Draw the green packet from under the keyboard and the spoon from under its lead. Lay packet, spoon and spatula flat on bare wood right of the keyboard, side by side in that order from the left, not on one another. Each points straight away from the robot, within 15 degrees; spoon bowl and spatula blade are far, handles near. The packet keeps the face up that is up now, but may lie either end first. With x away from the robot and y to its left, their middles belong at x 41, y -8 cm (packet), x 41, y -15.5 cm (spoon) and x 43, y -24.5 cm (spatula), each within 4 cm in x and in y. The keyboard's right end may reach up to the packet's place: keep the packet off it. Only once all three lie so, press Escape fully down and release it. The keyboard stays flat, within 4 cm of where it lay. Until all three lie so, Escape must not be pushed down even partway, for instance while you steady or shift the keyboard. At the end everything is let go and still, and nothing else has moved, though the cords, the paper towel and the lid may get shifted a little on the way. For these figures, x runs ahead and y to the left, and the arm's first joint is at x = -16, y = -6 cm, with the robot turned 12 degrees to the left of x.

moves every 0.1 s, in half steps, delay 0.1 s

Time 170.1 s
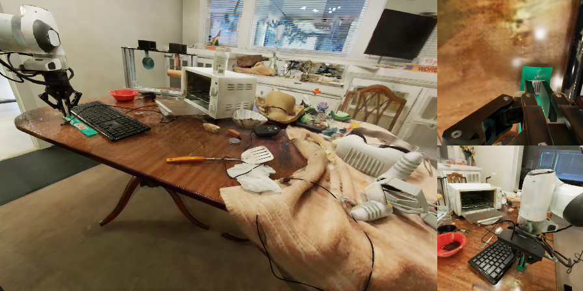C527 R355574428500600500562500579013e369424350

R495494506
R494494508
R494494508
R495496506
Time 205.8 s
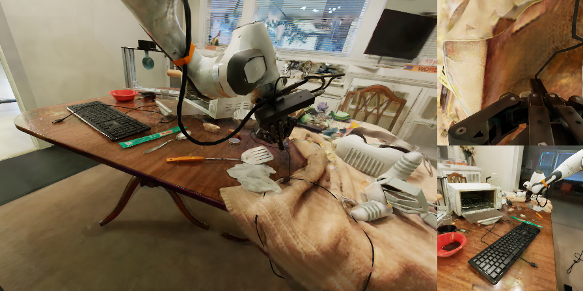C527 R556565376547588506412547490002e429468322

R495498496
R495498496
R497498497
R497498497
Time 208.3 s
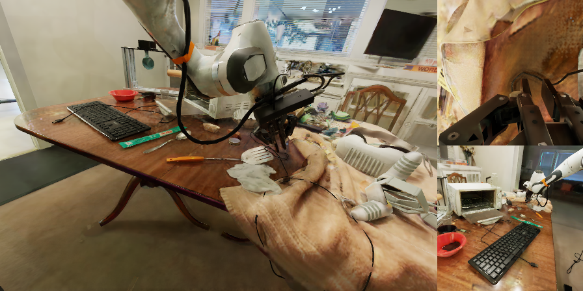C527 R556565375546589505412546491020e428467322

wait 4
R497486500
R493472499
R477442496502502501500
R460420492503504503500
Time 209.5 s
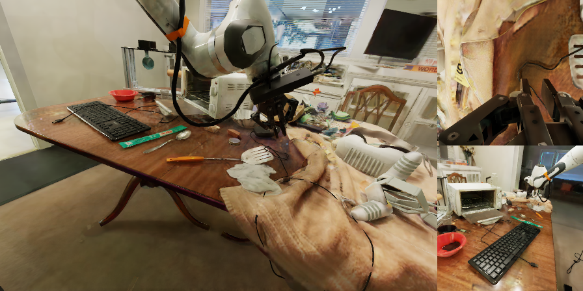C527 R551552375545589503411545502020e425454321

R371502473519566524508
R370506472522570524500
R371504470525570521507
R373502471526572519500
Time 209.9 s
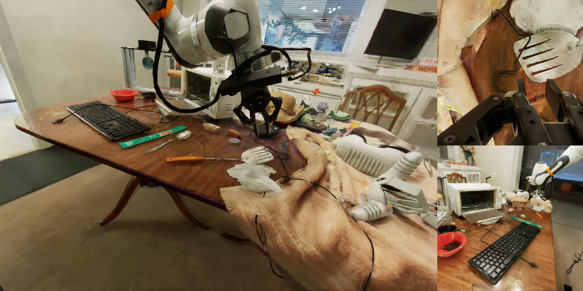C527 R536552372536593499413534535029e419442322

R374498473527570515506
R374496475528570510500
R377496478530568504506
R377496478531568503500
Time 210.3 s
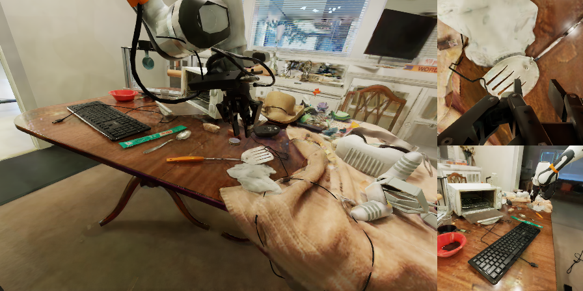C527 R521554369529596499429522567035e412433322

R377496478533568499505
R379496476531568497500
R385494479531564494505
R390492481529560493500
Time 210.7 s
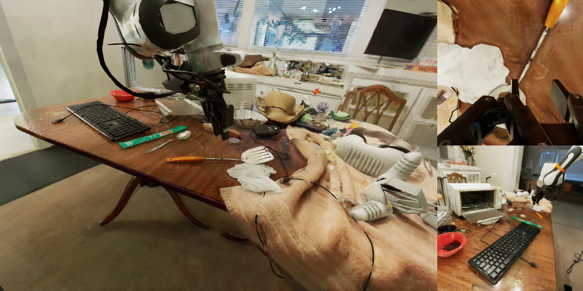C527 R506555366529596503457511590041e404425322

R412490486524546494500
R431488489518536494500
R457486492511522496500
R477488496508512496500
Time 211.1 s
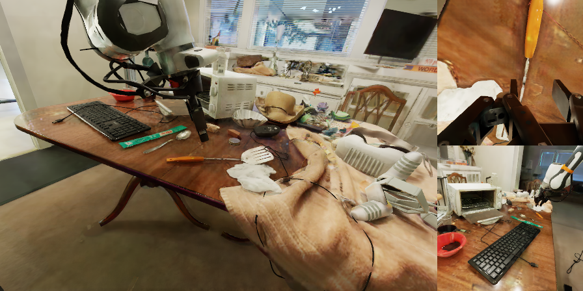C527 R494555364532594504479503598043e397419323

R489488501505506497500
R494490500505502497500
R496492502
R496492505
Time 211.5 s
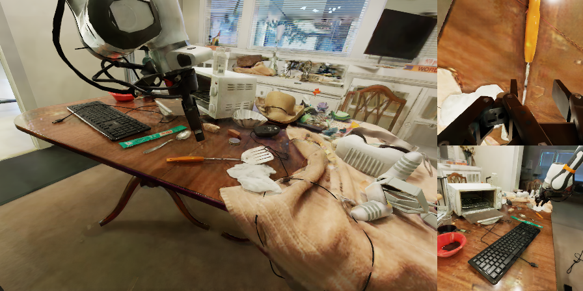C527 R492554364533594505482501598043e395418324

R496494505
R497494503
R499496502
hold
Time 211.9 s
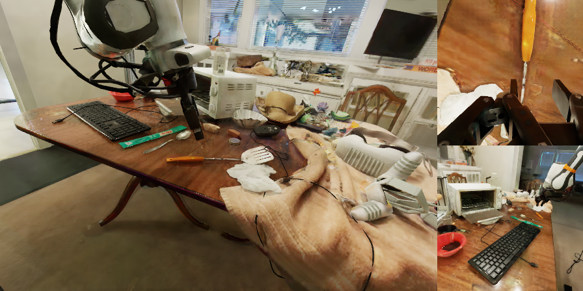C527 R492554364534594506483500599043e395418323

hold
hold
hold
hold
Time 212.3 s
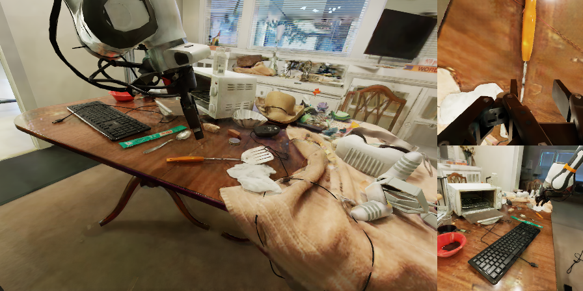C527 R492553364534594506483500598043e395417323

hold
R498516499499500507500
R497532500497500513500
R494564498495498527500
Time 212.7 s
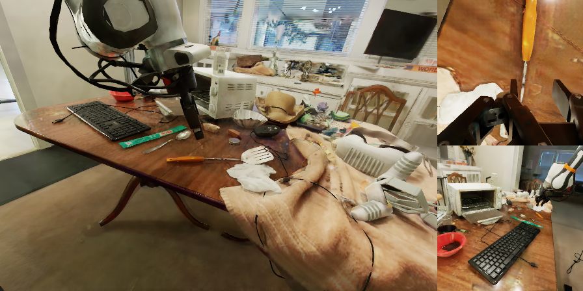C527 R491554364533594506482500598043e395418323

R497594497492498538500
R509602502493498533500
R519604505495498525500
R521590510497500516500
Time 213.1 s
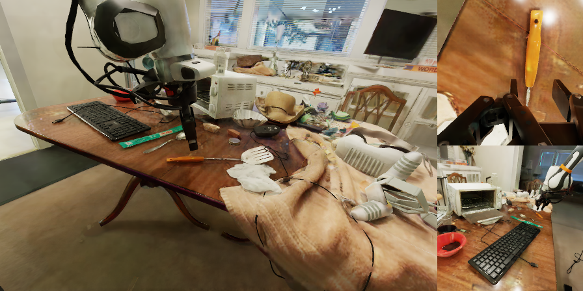C527 R488563362520598504481500598043e400421323

R517576511498500512500
R514550512499500507500
R514530512
R515518510
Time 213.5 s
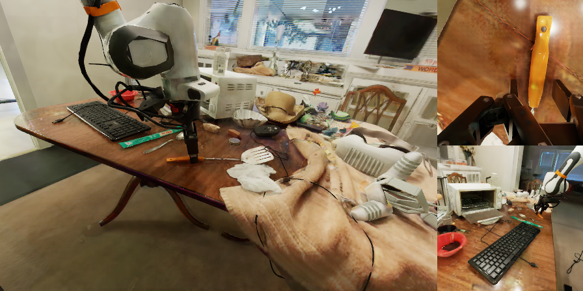C527 R488572362516599502480501598043e406427324

R515512507
R513512506
R510514503
R506512502
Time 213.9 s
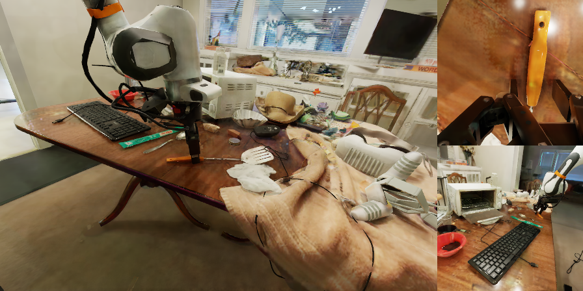C527 R490573363515599503480500598043e407428325

R504508501
hold
hold
hold
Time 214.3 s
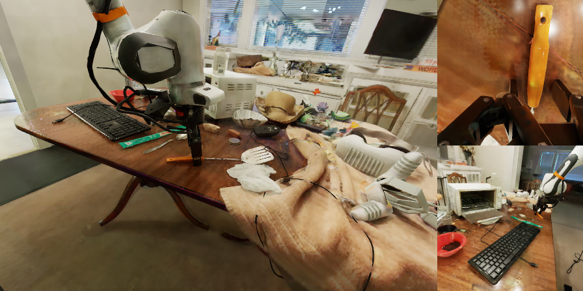C527 R491574364514599503481500598043e408429324

R496498499
R497498497
R497498497
R497498497
R497498497
R497498497
R497498497
R497498497500500500460
R497498497500500500460
R497498497500500500460
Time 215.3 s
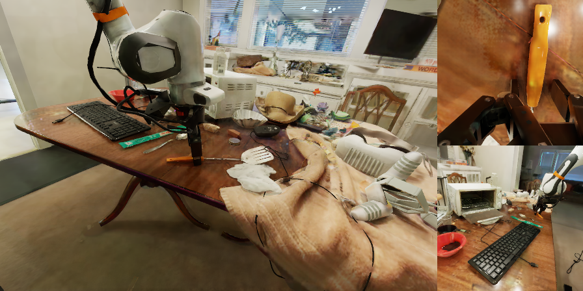C527 R491574364514599503481500598037e408429324

R496500499500500500468
R494500498500500500477
R496502499500500500483
R494502500500500500484
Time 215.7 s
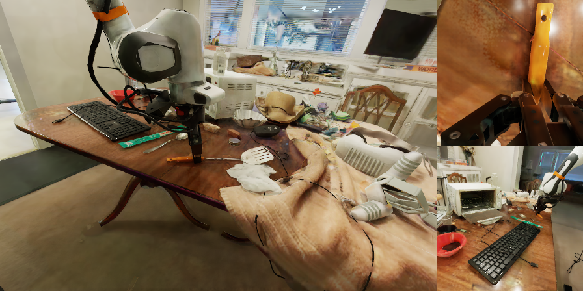C527 R491574364514599503481500598016e408429324

R496502499500500500484
R496502499
R496502499
R496502499
R496502499
R487496503500496500490
R478492508500494500490
R463480513500486500490
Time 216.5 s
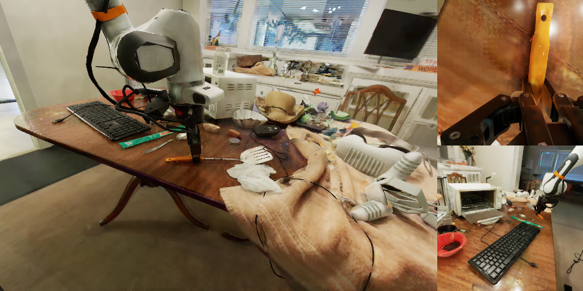C527 R490574363514599503480500598016e408429324

R452468517500478500490
R453452515501474498490
R458436512503472497490
R475434505501476496490
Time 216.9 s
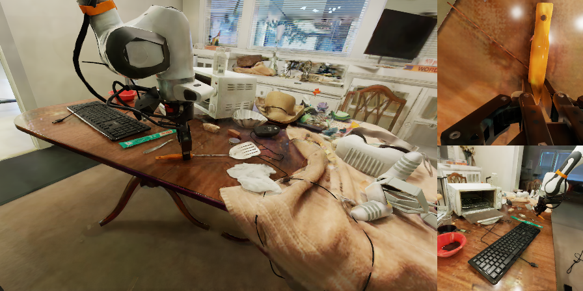C527 R482572366511599504470500595016e405425323

R488438498502482494490
R501452496501488496490
R507466495501494496490
R513476497
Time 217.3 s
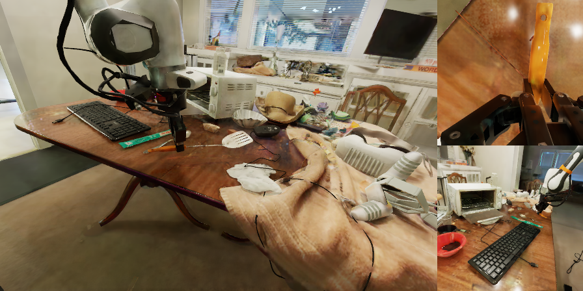C527 R477567366512599505462500592016e401421321

R516480500
R517482501
R519480503
R517482504
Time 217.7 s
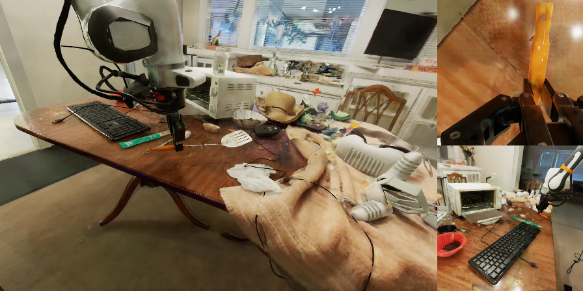C527 R477566366512599505461500592016e400420320

R513486503
R509494505
R505500504
R503504503
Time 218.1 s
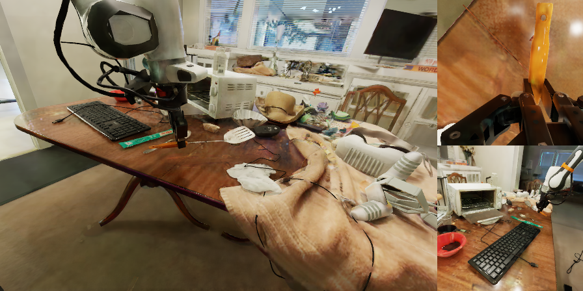C527 R479563366514599506461500592016e399419319

R503504503
R502504501
R502504501
R502506501
R502506501
R502506501
R502506501
R502504501
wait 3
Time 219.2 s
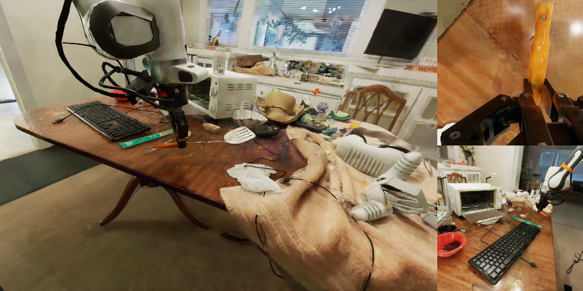C527 R479564366513599506461500592016e400419320

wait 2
R493500499500486500490
R486498498500472500490
R475498495500454500490
R466498490499440502490
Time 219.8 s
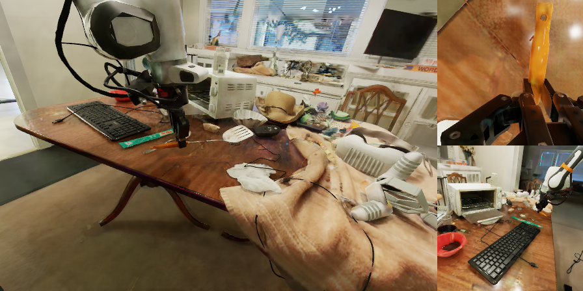C527 R479564367513599507453500588016e400419319

R460506485499434502490
R457514482500432500490
R463532485500448500490
R471548488501462498490
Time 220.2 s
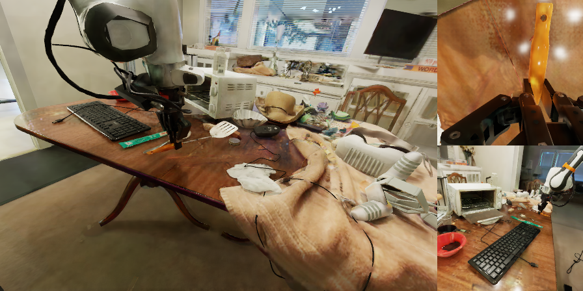C527 R475565366509599509428500569016e402420315

R483552496503478497490
R489550501503488497490
R495534503503494497490
R500516503
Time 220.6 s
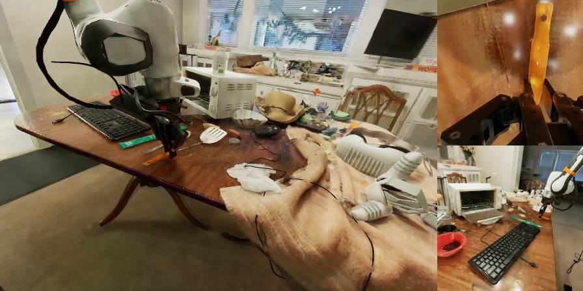C527 R471572365506599510420499560016e405422314

R506504502504498495490
R506502500
R506502500
R504502501
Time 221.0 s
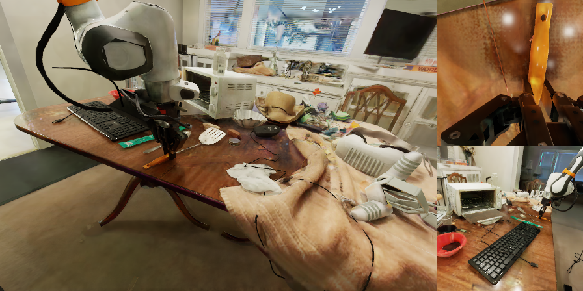C527 R471573365506599510420499560016e406423314

hold
hold
hold
R497500495
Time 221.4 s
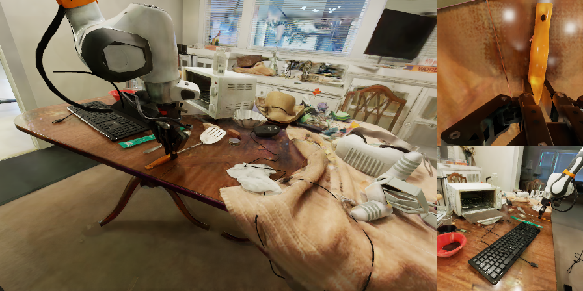C527 R472574366508599511419499559016e407423314

R497498495
R497498495
R495498496
R497498495500500500524
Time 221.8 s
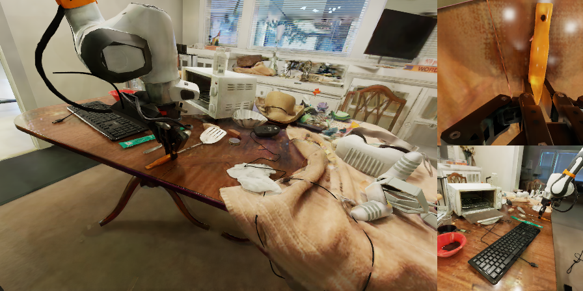C527 R472574366508599512419499559016e407423314

R495498496499500502524
R495498496499500502524
R497498497499502502516
R498498499499502502508
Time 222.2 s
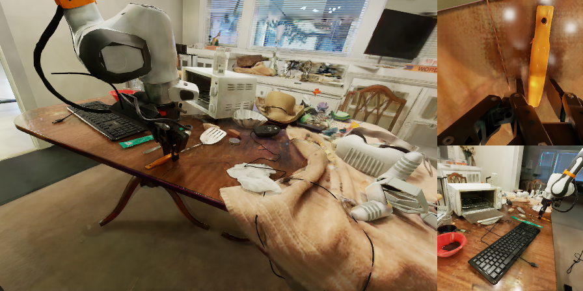C527 R472574365508599512419500559036e407423314

R499496502
R500496503
R500496503
R500496503
R500496503
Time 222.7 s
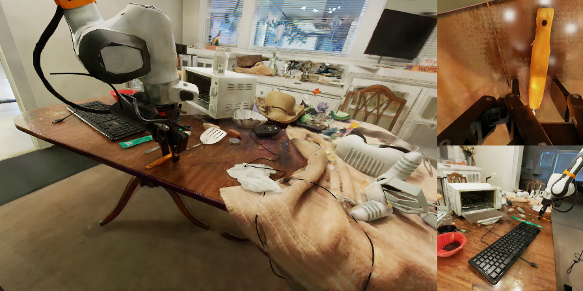C527 R472574365508599511420499560040e407423314

R497496503
R497496503
R497482503
R499470502
R498436506
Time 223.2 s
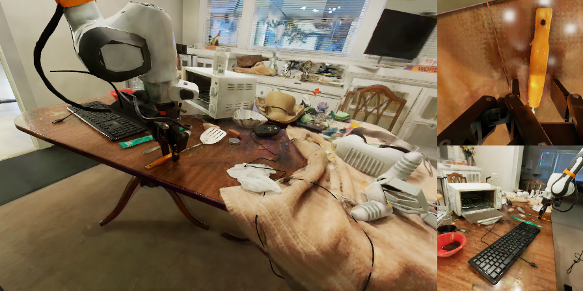C527 R472573365508599511420499560040e406422314

R495408506
R479400516
R464402524
R433428546
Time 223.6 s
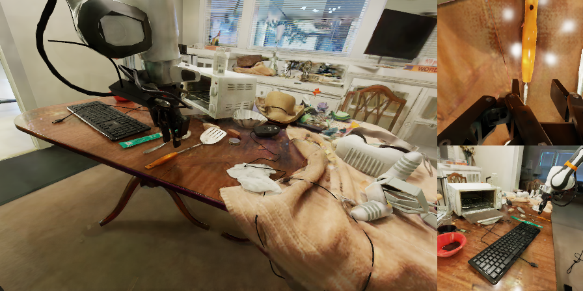C527 R472562368507599511420499560040e400417313

R411454566
R382476594
R364488615
R356492627
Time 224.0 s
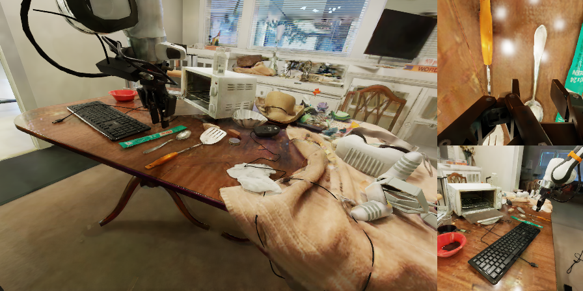C527 R459554380507599511420499559040e391412315

R358494629501502498500
R364496628503502497492
R369498628504502495492
R372502630505504497489
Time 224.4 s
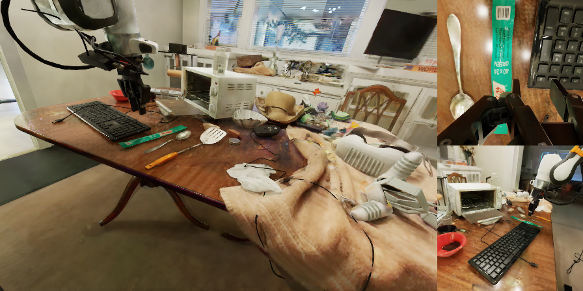C527 R436553401506599512420498559035e384411322

R374504637505504497495
R379506644508504496490
R380512650507504498494
R381520651506504500490
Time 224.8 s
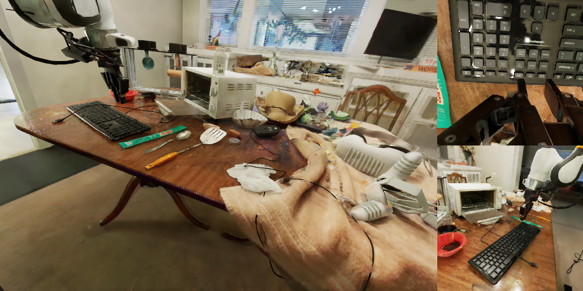C527 R413550420507599514420497560024e378411328

R383526652506504500495
R383530655506504500490
R383530658506504500495
R385532659504504501491e469574605
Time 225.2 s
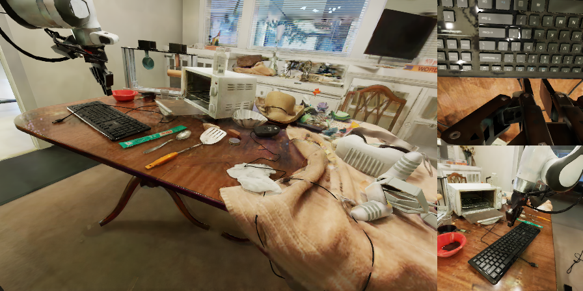C527 R391550441507598518421494561014e373416338

R383532661504504501495e464580605
R393534653504504498491
R398534644503504500495
R420536623503504500494
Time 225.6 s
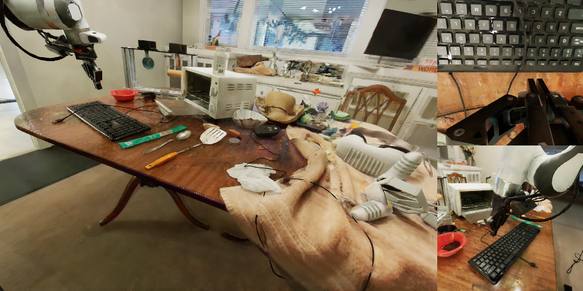C527 R371550461506598520421492561004e367423349

R440536609
R466534584
R482534565
R497532547
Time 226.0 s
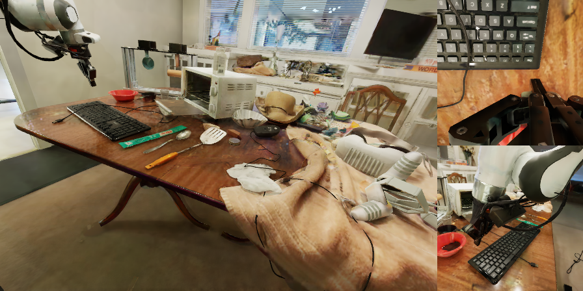C527 R359550474505598521422491562000e363430357

R507530532
R510528522
R513528516
R511526515
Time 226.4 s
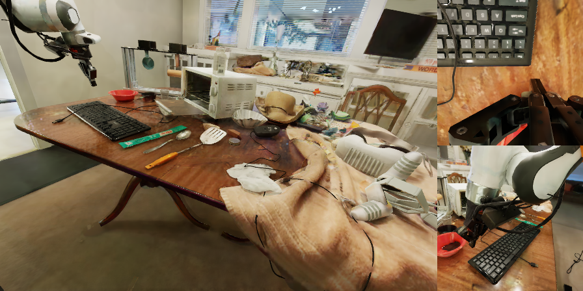C527 R358551477505598522422491562000e362433359

R510526513
R508524512
R505518509
R503510505
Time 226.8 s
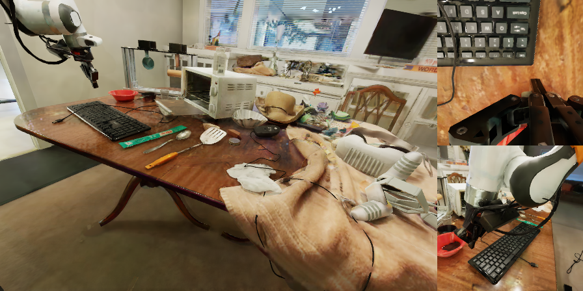C527 R359554478506598521422492563000e362434360

R502500504
R502496501
R500494500
R500496497
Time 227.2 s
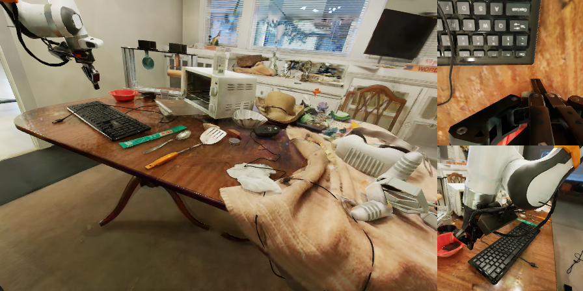C527 R359555479507597521422492563000e363436361

R500498494
R500498494
R500498494
R500498494
R500498494
R500498494
R500508494
R498520493
R496544492
R494564492
R493572499
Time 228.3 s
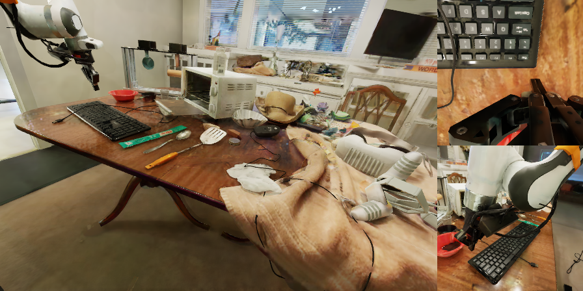C527 R359557478507598520422493563000e362437362

R492572504
R495558509
R495544512506500502499
R497532516506500502499
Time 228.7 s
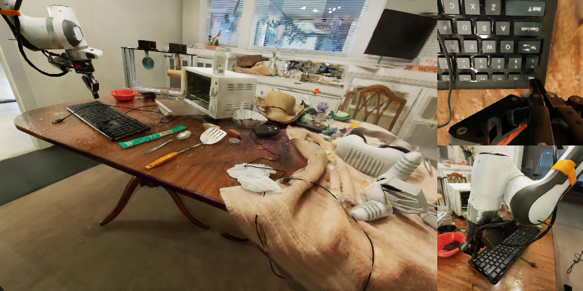C527 R359566476507598519422494563000e362440364

R497526516507500501499
R499520517
R497514516
R497512516
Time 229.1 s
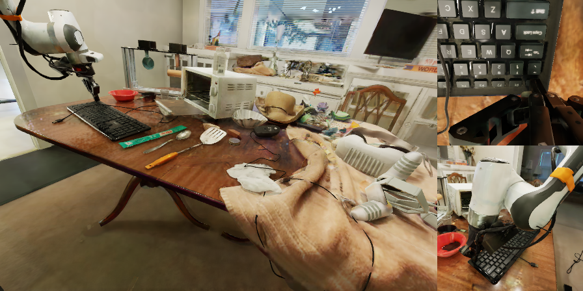C527 R359569476508598520422493563000e362442365

R497510516
R498510514
R498510514
R498510512
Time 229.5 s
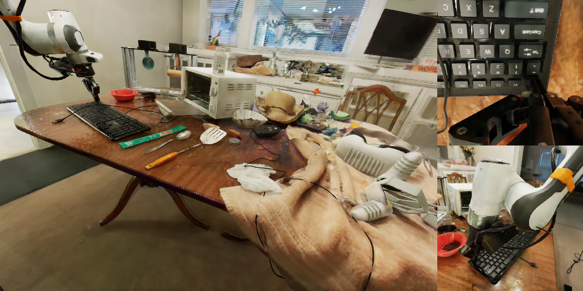C527 R358569477508597521422493563000e362442365

R498510509
R499510507
R499510504
R499510504
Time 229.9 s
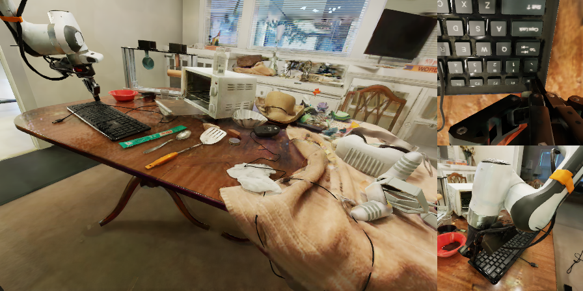C527 R358569478507597522422491563000e362442365

R499510502
R500512500
R500512500
R500512500
R498512499
R500512497
R500512497
R500498497
R500486497
R498456496499500502514
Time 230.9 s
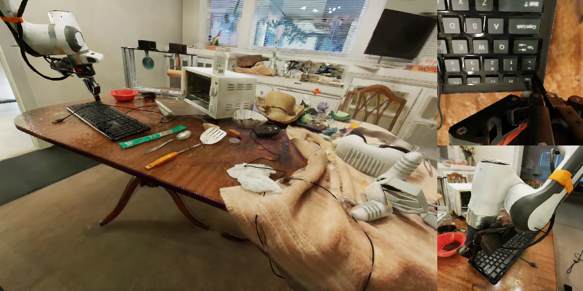C527 R358569478507597523422491562000e362442365

R496424492
R485396477497500500528
R474376457496500502519
R468378439493500502537
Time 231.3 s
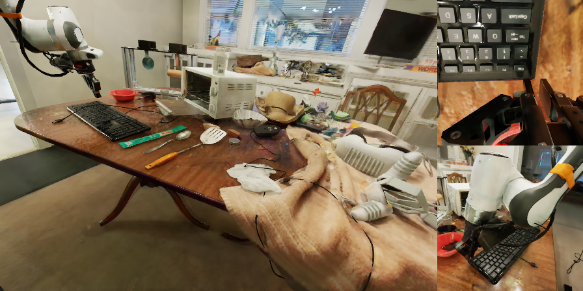C527 R357563481507597525422490562017e361440364

R465388424493502502531
R473412423492502501531
R481434426492502501522
R490454437490502502513
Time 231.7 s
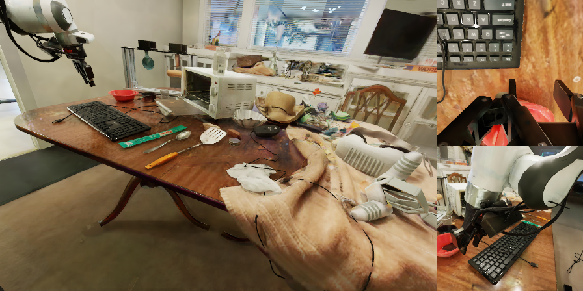C527 R353550478508596526422490562050e360432359

R494468448492502504505
R496476455492502504500
R495478459493502502500
R497478461493500502500
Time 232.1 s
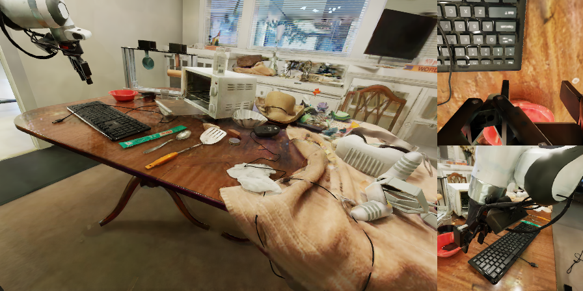C527 R352548475508597525422490562060e359429356

R497476463493500502500
R499474467
R501476477
R502484486
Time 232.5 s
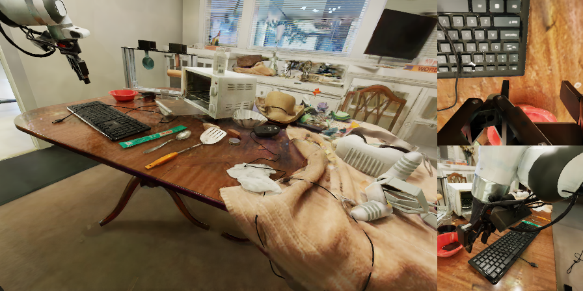C527 R352546471507597522423491563060e359427355

R502494494
hold
R500508506
R499506507
